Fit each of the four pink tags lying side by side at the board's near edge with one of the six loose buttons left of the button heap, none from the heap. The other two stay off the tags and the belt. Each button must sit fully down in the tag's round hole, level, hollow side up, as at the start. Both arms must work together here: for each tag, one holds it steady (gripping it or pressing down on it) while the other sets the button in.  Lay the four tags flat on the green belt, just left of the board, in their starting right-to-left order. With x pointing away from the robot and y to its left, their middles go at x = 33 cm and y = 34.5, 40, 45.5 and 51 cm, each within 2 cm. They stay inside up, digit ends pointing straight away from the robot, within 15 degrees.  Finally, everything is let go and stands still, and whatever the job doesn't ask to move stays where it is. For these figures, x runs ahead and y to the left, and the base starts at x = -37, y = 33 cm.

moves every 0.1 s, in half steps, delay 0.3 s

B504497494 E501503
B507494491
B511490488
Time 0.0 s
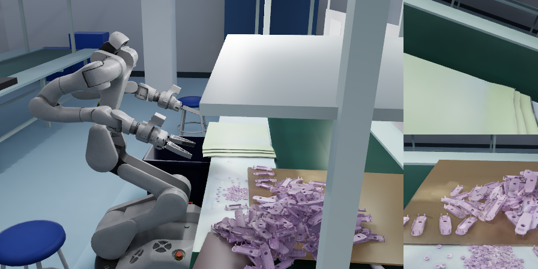C520 R493660637593536492492499400119e333619672 L502661770593536494505471405119e338619764 E500542

B514487486
B516485486
B517485485
B517485486
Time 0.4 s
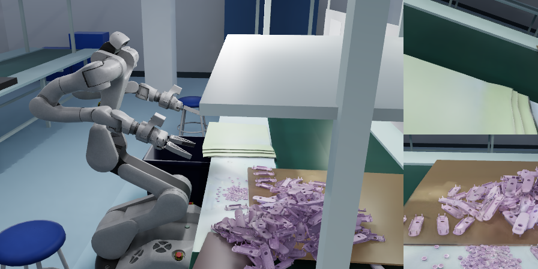C520 R493660636593536491490499400119e333619672 L504661769593536493504471405119e340619764 E500542

B517485485
B517484486
B517484485
B517484485
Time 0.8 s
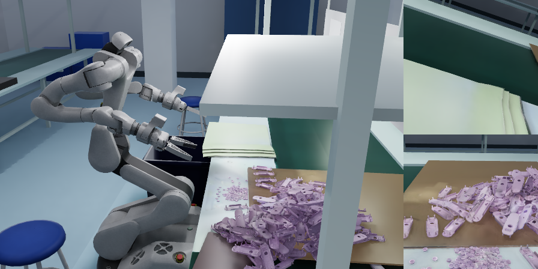C520 R494660631592536488487499401119e335619672 L509661763593536490501471404119e345619764 E500542

B517484485
B517484485
B517485485
B517485485
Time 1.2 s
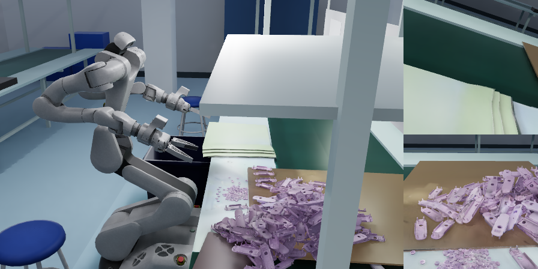C520 R495660626592536485484499401119e338619672 L514661758592536487498471404119e350619763 E500542

B517485486
B517485486
B517484486
B517484485
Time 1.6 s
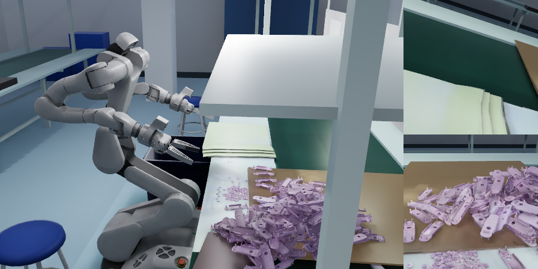C520 R496660621591536482481499402119e340619672 L519661752592536484495471405119e355619763 E500542

B517484485
B517484485
B517485486
B517485486
